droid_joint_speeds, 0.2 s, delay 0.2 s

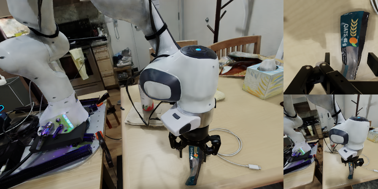R joints -31 31 -4 -126 6 156 79, 440 -317 37, -2 1 -100, 88 -47 -2, 66. Camera 298 -599 480, 6 85 -52, 97 -17 -17

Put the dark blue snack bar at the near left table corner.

[0.00, 0.06, 0.01, 0.03, 0.01, 0.03, 0.00, 0.25]
